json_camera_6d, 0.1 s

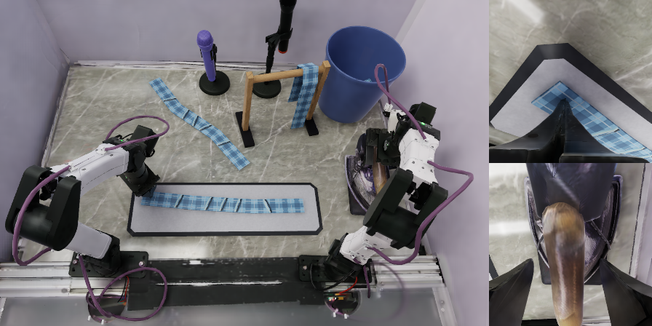R 393 -2 1024, -4 9 100, 100 7 3, 76. L -284 88 1028, -15 35 92, 73 -59 35, 0. Camera 980, 6 -49 -87
{"right": {"position": [0.393, -0.002, 1.024], "rotation": [0.072, -0.993, 0.093, 0.997, 0.075, 0.032], "gripper": 0.076}, "left": {"position": [-0.284, 0.088, 1.028], "rotation": [-0.669, -0.725, 0.164, 0.727, -0.592, 0.348], "gripper": 0.000}}

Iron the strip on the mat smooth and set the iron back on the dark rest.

{"right": {"position": [0.392, 0.000, 1.032], "rotation": [0.067, -0.994, 0.085, 0.997, 0.070, 0.035], "gripper": 0.076}, "left": {"position": [-0.288, 0.096, 1.030], "rotation": [-0.667, -0.725, 0.172, 0.725, -0.578, 0.374], "gripper": 0.000}}
